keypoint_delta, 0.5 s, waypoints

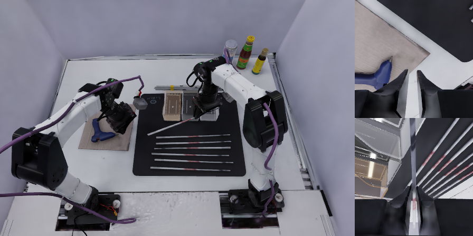R 65 750 420, -6 99 -11, 43 -7 -90, 6. L -238 759 362, 24 97 7, 61 -9 -79, 11. Camera 857, -2 88 48, 100 2 0

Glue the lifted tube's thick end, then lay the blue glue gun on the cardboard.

R517489498535501524516504528 L414500516522498478515490549
